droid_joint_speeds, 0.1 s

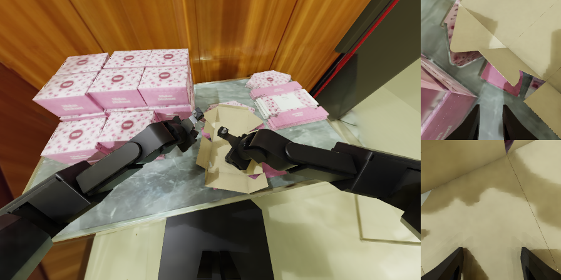R joints -36 35 75 -122 -41 -21 73, 409 -53 19, 22 33 -92, 84 -55 1, 51. L joints 21 -36 -49 120 23 3 -61, 486 85 66, 59 -40 -70, -74 -61 -28, 21. Torso joints 120. Base. Camera 220 25 457, 50 0 -86, 0 -100 0

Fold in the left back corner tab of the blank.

[0.00, 0.00, 0.00, 0.00, 0.00, 0.00, -0.01, 0.48, 0.01, 0.00, -0.01, 0.00, 0.00, 0.02, 0.00, 0.79, 0.000, 0.000, 0.000, 0.00]
